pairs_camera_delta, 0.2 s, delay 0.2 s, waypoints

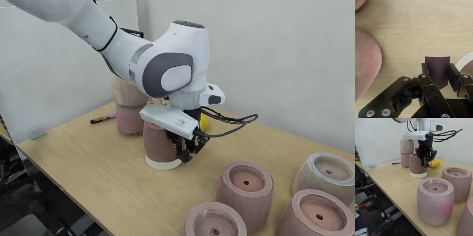R 19 101 642, -2 84 54, -81 -33 48, 31. Camera 556, 0 -85 -52

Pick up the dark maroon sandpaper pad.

position x=-15 y=-69 z=-5 rotation rx=-3.7 ry=+0.0 rz=+1.0 grip=-31
